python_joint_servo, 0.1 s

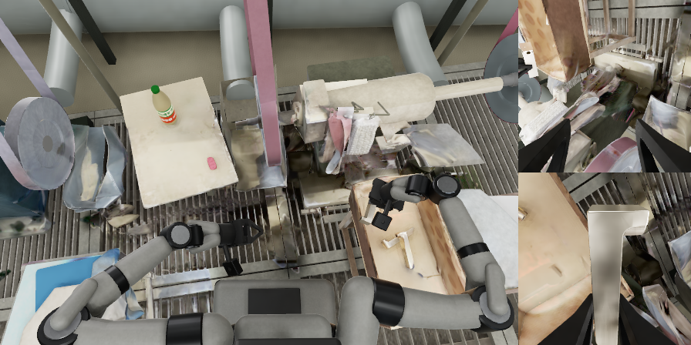R joints -16 86 -8 -112 -13 -58 -70, 382 -308 202, 3 20 -98, 38 90 19, 19. L joints -70 85 -84 -135 -47 -31 -10, 278 67 261, 17 -69 -70, 0 71 -70, 53. Camera 59 33 1263, 38 1 -93, -1 -100 -2
right.servo_j([-0.274, 1.495, -0.134, -1.962, -0.235, -1.012, -1.219])
right.gripper.move(0.019)
left.servo_j([-1.224, 1.482, -1.465, -2.355, -0.825, -0.544, -0.178])
left.gripper.move(0.053)

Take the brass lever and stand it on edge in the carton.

right.servo_j([-0.320, 1.424, -0.136, -1.773, -0.264, -1.093, -1.364])
right.gripper.move(0.000)
left.servo_j([-1.224, 1.482, -1.463, -2.355, -0.824, -0.545, -0.177])
left.gripper.move(0.054)
